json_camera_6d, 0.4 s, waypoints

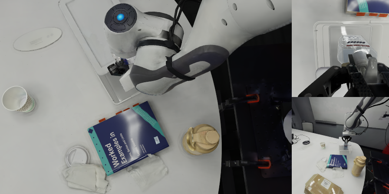R -46 -87 966, 2 23 97, -88 47 -9, 26. Camera 1130, 0 -21 -98
{"arm": {"position": [-0.046, -0.087, 0.966], "rotation": [0.476, 0.853, -0.215, -0.879, 0.467, -0.093], "gripper": 0.026}}

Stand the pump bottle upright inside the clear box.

{"arm": {"position": [-0.052, -0.079, 1.017], "rotation": [0.481, 0.856, -0.188, -0.877, 0.469, -0.104], "gripper": 0.000}}
